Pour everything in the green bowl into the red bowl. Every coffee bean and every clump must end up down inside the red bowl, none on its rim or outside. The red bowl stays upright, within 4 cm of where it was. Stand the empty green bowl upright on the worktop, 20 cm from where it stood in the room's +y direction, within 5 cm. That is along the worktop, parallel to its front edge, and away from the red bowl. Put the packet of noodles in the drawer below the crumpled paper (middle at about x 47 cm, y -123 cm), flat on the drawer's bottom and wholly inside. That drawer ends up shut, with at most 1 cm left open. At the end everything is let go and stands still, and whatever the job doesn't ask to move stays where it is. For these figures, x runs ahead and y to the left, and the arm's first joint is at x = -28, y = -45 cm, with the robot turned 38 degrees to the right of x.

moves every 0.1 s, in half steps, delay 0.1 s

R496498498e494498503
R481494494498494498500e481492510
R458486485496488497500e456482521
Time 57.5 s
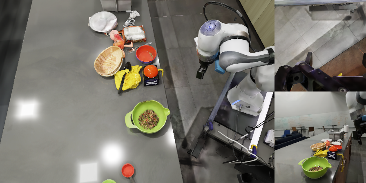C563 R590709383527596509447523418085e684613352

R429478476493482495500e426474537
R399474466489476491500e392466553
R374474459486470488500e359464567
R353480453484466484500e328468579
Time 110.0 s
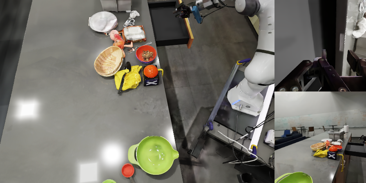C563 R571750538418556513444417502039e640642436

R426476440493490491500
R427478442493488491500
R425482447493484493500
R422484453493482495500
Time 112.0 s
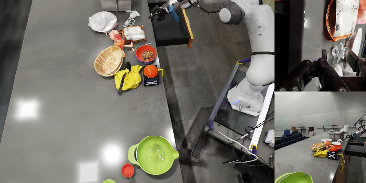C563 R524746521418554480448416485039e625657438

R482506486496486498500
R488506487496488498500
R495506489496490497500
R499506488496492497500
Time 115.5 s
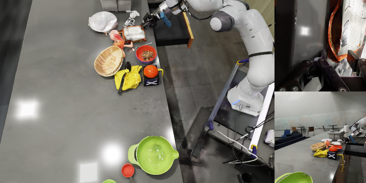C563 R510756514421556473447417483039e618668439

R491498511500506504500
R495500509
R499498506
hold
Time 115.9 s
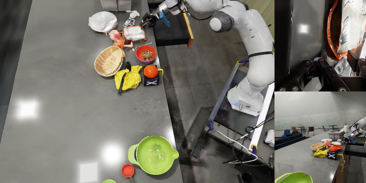C563 R509756515420555476447416484039e618669439

hold
hold
hold
hold
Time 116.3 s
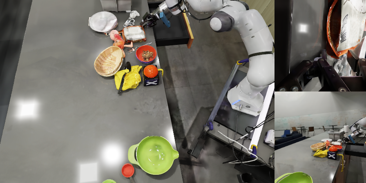C563 R509755516419554476448416485039e618669439

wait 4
R502502498502500500462
R502502498500500500462
R502502498500500500465
R502502498500500500474
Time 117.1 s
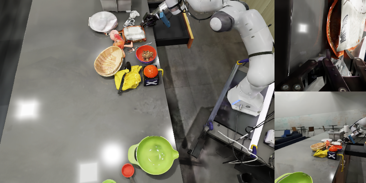C563 R509756516419554476448416484017e618669439

R502500498500500500484
R502500498500500500486
R502500498500500500487
R502500498500500500487
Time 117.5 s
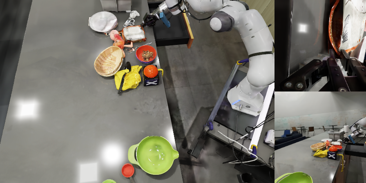C563 R509756516419554476448416484013e618669439

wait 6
R510480501
R519462506
R529436509
R540414511
R554404512500502498490
R567406508498504498490
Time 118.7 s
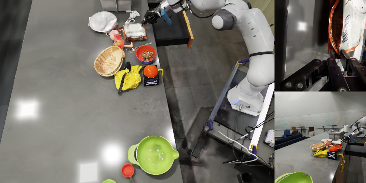C563 R512748519418553479449416484013e621663439

R583424504496510497490
R595442501494514497490
R601462502494520499490
R603474504496524498490
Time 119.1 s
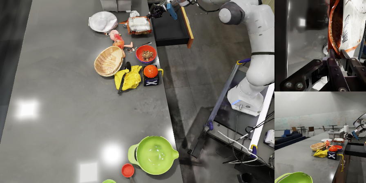C563 R522740522418554482448416486013e625654437

R603480506498528498490
R601482506498530498490
R598480510498536498490
R596480513498540498490
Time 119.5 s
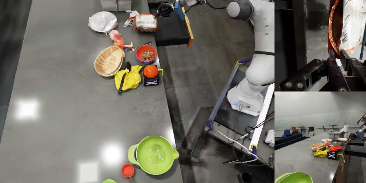C563 R538740526416554496446416496013e631644434

R593482517498546498490
R587482520498550498490
R577484523498552498490
R567486524498552500490
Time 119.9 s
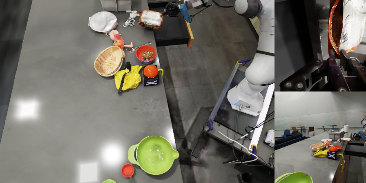C563 R550740530418555514445417508013e635638431

R556488527498552500490
R546488529498552500490
R538490532498554500490
R530490535498554500490
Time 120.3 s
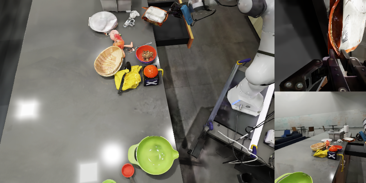C563 R560742535425557535449418524013e635634427

R524490535498552500490
R521490540498552500490
R518490548500554500490
R517492556500554500490
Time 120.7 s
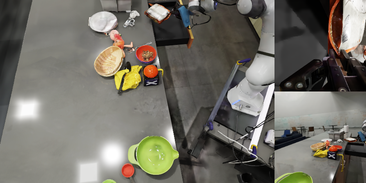C563 R566744538441559555458419541013e632634426

R516504563500554498490
R512518567500554496490
R510538569499552494490
R506552568497550494490
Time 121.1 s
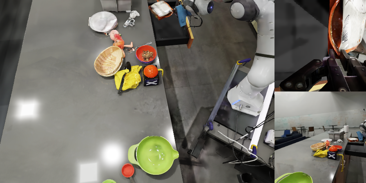C563 R572745542457561566468421552013e626637425

R495568561495538493490
R489580556495528493490e414620519
R484586548493518495490e435616526
R481590543494512497490
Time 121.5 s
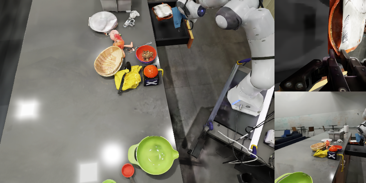C563 R574758546473567569476426562013e614650426

R478588537494506497490
R478584535494504497490
R480554535
R484546538496504500490
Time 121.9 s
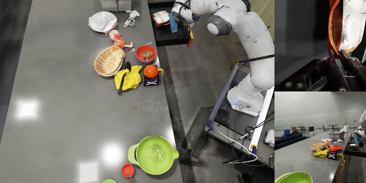C563 R573772545476571566474430566013e610660429

R486538538496504500490
R484536536496504502490
R486526534
R489530529498504502490
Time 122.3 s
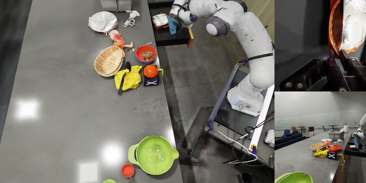C563 R573778547477574564474433569013e612667434

R489530526498504500490
R489528524498502500490
R489526526498502500490
R491524525
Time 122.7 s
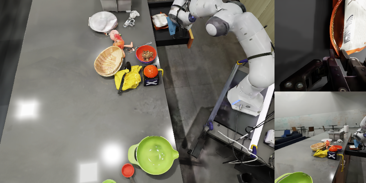C563 R572782547478576562474434571013e613671436

R493522525498502500490
R495522525
R495520525
R497514525
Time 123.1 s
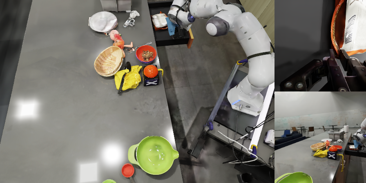C563 R572785547478577560474436572013e615674439

R497510523
R496506521
R496504519
R496504519
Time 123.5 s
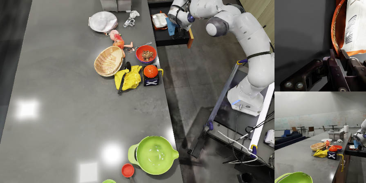C563 R572786548478577560474436572013e616676439

R496504519
R496502517
R497500512
R497500506
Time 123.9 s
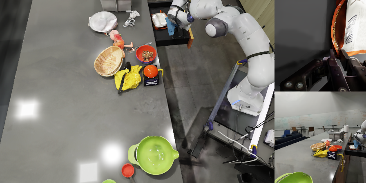C563 R572787550479576561474436572013e616678440

hold
hold
hold
hold
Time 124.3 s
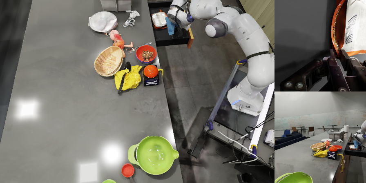C563 R572787551479576561474435572013e616679440

hold
hold
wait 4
R498500496500500498516
R500500496500500498516
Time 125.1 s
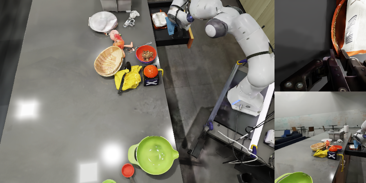C563 R571787550479576561475435572013e616679440

R500500496500500498516
R502498500500500498507
R505492505
R505492505
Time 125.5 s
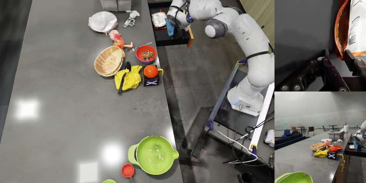C563 R571788549479577561474436572029e615680440

R503492506
R503492506
R501492506
R499494506
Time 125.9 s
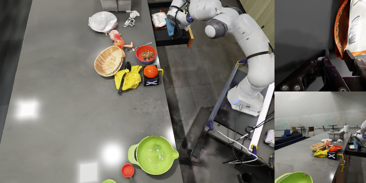C563 R571787549480577561474436572028e615680440

R498496504
R508468483500496502500
R518440462502494504500
R527416454505482507500
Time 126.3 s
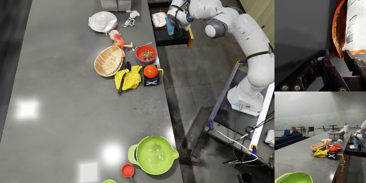C563 R572786550479576561474436572028e616678439

R532396448507474511500
R546392444510466515500
R561394442510460515500
R582414442512458515500
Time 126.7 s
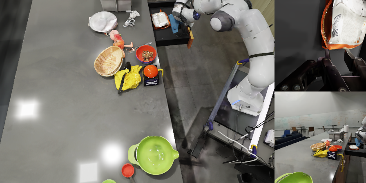C563 R575773548468572562467430564028e620659436

R592430441510456517500e592360465
R598454442510458517500
R598470444508460517500
R596480446508464515500
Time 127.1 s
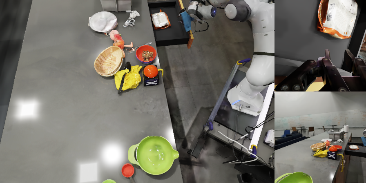C563 R587766546454567559461425554028e630646434

R597484452510464515500
R595484456510464515500
R594484460510466515500
R590500463512466515500
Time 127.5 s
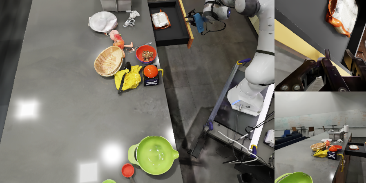C563 R604766544440561552456421542028e642641436

R582516466512464515500
R573528467512466515500
R549554474510470515500
R528576479510472513500
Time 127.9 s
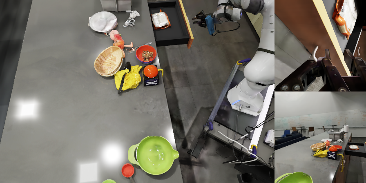C563 R615768541430555545455417532028e649642438

R506594485507474511500
R493602493507476509500
R478600499507480509500
R468596500507482509500
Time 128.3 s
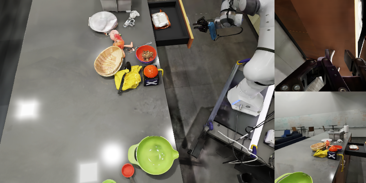C563 R617782538423551538455414523028e652652445

R445570499507486509500
R425544497505490507500
R411518497505494507500
R403502498505498505500
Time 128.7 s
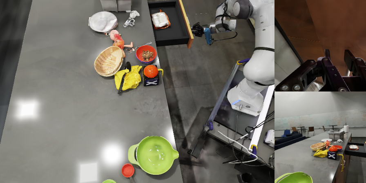C563 R610792537420549534455413520028e651661449

R393496495
R384498494
R384498492
R388498491
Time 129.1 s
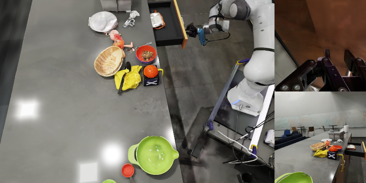C563 R594792536419548533456412519028e645662448

R392500493
R398502492
R401502494
R401504494
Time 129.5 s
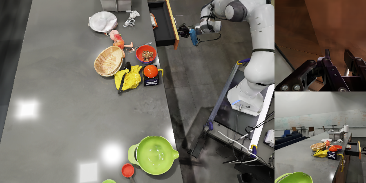C563 R580791535419548533456412519028e640663447

R400504492
R398504492
R396504492
R394504493
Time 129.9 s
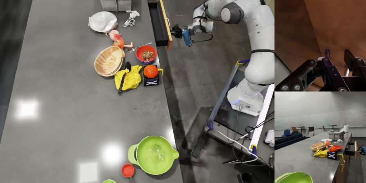C563 R566791534419548533456412519028e634665446

R394506493
R394506493
R394506493
R394508493
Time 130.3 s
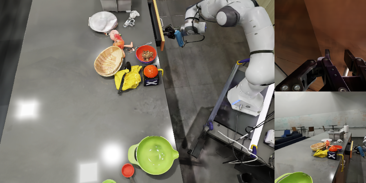C563 R550791532419548534456412517028e627668444

R423508495
R429508497
R437508500
R444510501
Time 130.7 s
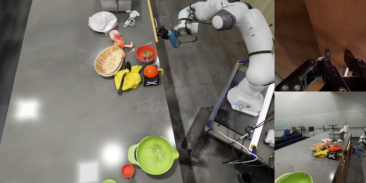C563 R539791531418547533456412516028e622672442

R454510502
R458510501
R462508501
R466508500
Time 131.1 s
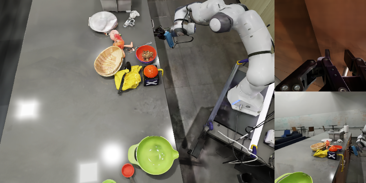C563 R534791531418547533456412516028e620674442

R468508500
R470508500
R472508499
R471508497
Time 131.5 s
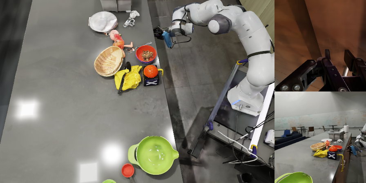C563 R530791531418547534456412517028e618676441

R473508497
R478508499
R484508498
R488508497
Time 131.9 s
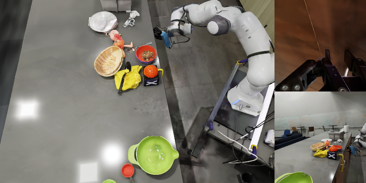C563 R528791531419547534456412517028e617677441

R488506497
R487506495
R487506495
R487506495
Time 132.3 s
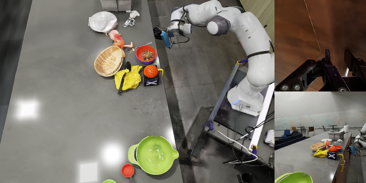C563 R528791531419547535456412518028e617677441

R487504495
R489502495
R489500493
R489500493
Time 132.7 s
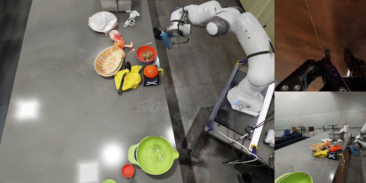C563 R528792531419547535456412518028e617678440

R489500493
R489498493
R505494491500496502540
R523490489500496502540
R544480485500496502540
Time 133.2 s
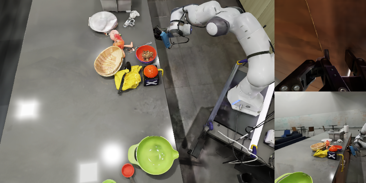C563 R528792531419548535456412518036e617678440

R566468482500496502540
R580448480500496502536
R590430481502498502527
R586412479502498502518
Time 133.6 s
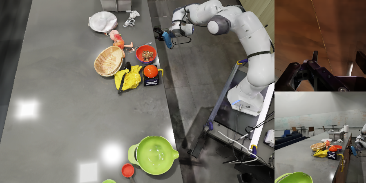C563 R533791531419548535456412519071e618674441

R577400473502496502509
R569398468
R562400464
R552426463500494500500
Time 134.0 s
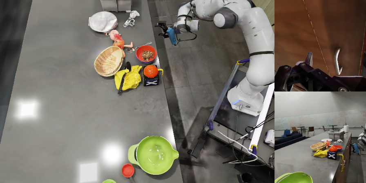C563 R540781532419547537457412519085e622664440

R544450464500492500500
R536472465500492500500
R531484470500492500500
R529488474500494500500
